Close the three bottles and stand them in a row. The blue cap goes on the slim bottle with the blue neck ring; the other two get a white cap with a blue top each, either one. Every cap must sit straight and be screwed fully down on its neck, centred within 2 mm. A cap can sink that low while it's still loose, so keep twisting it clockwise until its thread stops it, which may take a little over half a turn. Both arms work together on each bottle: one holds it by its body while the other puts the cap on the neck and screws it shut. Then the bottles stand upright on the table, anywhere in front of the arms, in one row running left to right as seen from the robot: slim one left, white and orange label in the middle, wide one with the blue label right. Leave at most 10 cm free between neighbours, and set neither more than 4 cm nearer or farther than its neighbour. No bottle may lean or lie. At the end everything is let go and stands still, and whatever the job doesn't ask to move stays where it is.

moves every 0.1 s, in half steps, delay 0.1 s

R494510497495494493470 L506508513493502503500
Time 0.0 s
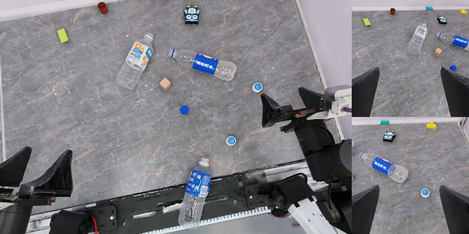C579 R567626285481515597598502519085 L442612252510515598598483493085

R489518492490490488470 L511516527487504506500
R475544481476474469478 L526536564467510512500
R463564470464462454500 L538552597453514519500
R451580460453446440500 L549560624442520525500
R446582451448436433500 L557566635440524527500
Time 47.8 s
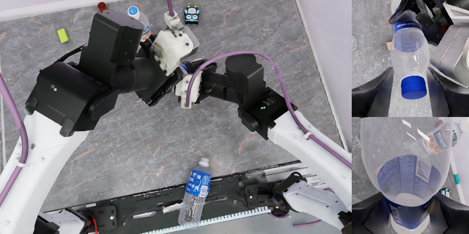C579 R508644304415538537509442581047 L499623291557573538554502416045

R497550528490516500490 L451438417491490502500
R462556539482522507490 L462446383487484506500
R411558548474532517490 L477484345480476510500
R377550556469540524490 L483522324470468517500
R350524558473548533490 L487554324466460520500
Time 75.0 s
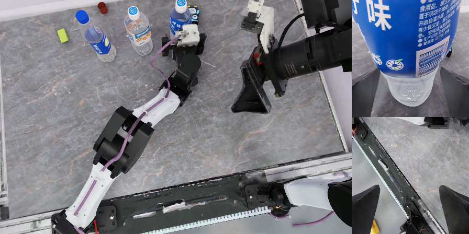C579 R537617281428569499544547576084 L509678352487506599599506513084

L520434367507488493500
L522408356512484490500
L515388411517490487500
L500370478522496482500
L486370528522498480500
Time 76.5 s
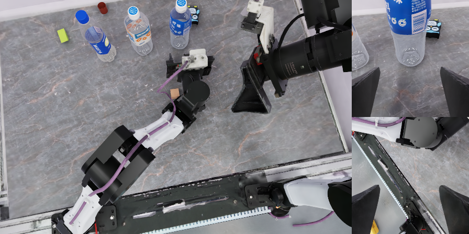C579 R537617281428569499544547576084 L512666331486504599599504514084

L499494506
L497514504
L498520502
L498520502
L498520502
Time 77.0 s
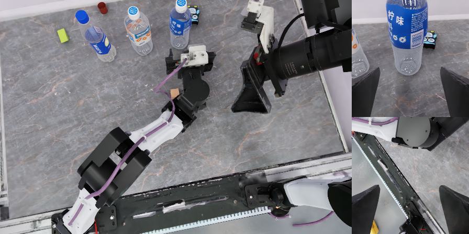C579 R537617281428569499544547576084 L513661332486501599599501514084

L498520502
L498520500
L500520500
L500520500
L500516500
L500510498
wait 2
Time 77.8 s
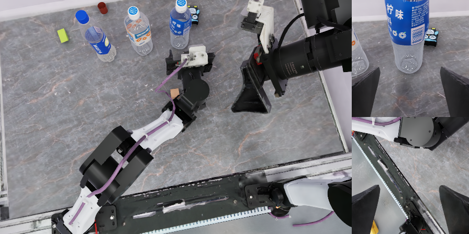C579 R537617281428569499544547576084 L512664332486502599599503514084

hold
R502506498503496496475 L496490489
R505514497507492493475 L492482478
R506536499516480481481 L466464457
R506556501522470472500 L441444436498504500500
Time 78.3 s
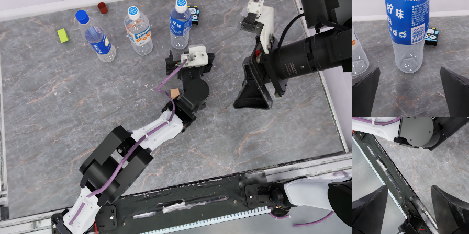C579 R537617282428569499543546578060 L512665331486503599599504514084

R493578513522462461500 L401424434503506496500
R477588522521458455500 L383404443508510489500
R462598539519460453500 L362416453509512487500
R453604554517464452500 L354442455506512489500
R447600563521464453500 L363456449503514493500
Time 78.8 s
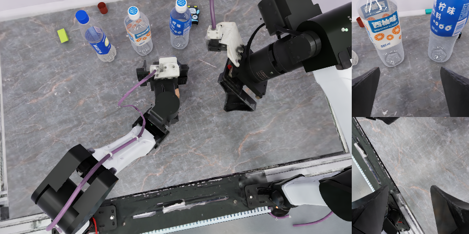C579 R532629283442581491530532590060 L490658320487506599599507512084

R445592565525464454500 L375458443503516493500
R443592562525464454500 L382456438506518491500
R444594558525466454500 L382454438506516491500
R442600556525466454500 L380462436505516493500
R442602556527466454500 L382468436505516495500
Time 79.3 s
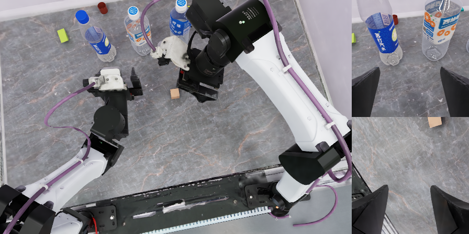C579 R518646293464592488514518597060 L460652310490507599599505510084

R435606552532462453500 L387482431503516496500
R430610547534460452500 L393490430500516498500
R444608536531466457500 L424490438500516498500
R460602527525474464500 L453486450498516498500
R490574518519486473500 L490492467496518497500
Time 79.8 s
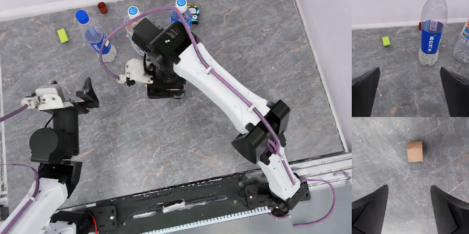C579 R503667300486599495493504600060 L433644299489501599599502511084

R505550517516492481500 L509506477494516497500
R512534512511496486500 L515518485493512497500
R513522507509498487500 L513522486492508498500
R511514504506498489500 L509518487494506497500
R512510500507498487500 L507514487496504497500
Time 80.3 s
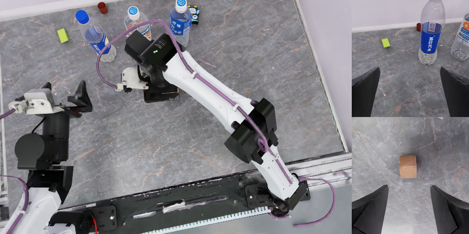C579 R501674302490600499489500599060 L433642297494502600600502506084

R515508499505498487500 L506510489
R515508497505498487500 L504508489
R513508494502498488500 L504508491
R510508492502498490500 L503508493
R505504493501498494500 L503506496
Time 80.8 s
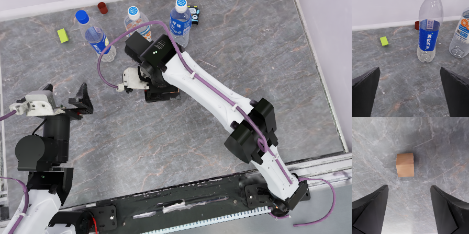C579 R502675303494600502489497599060 L433642296496502600600502504084

R503502494 L500504498
hold
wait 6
R500512500498500500500
R500528500496500497500
R498548500495500495500
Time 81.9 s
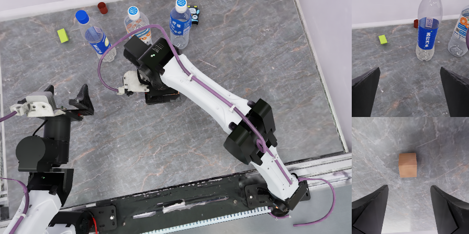C579 R502676302497600502488498599060 L434643296496503600600501504084

R498566502493500495500
R496572501493500493500
R498570500491500492500
R498552500495500495500
R498532502
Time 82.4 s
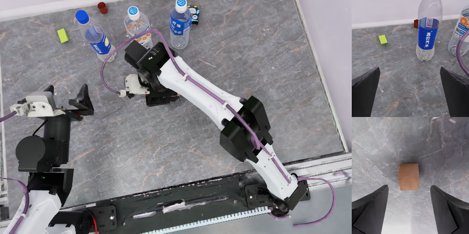C579 R503683302500600499488501599060 L434643296496503600600501504084

R496520501
R498518502
R498516502
R498516500
R500516500
